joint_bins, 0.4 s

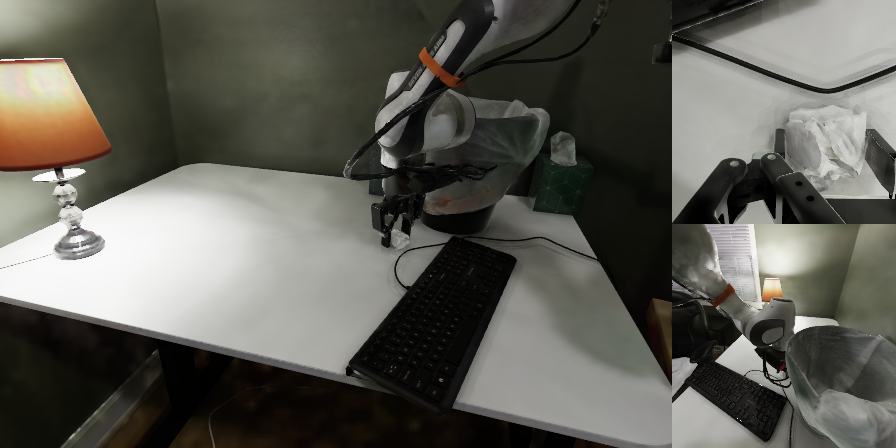R joints -18 39 -6 -109 7 148 -7, 573 -254 15, 0 0 -100, 38 92 0, 60. Camera 321 500 420, 42 -80 -43, -88 -47 1

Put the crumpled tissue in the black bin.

128 127 128 127 128 128 128 56
